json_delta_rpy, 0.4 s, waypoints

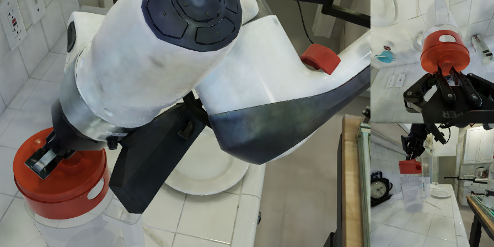R 605 257 299, 56 -18 -81, 31 95 0, 26. Camera 370 564 732, 14 -66 -74, -98 -20 0

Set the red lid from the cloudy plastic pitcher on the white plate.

{"arm": {"position": {"x": -81.2, "y": -132.6, "z": -4.4}, "rotation": {"roll": -0.1, "pitch": -0.2, "yaw": -9.4}, "grip": 0.00}}
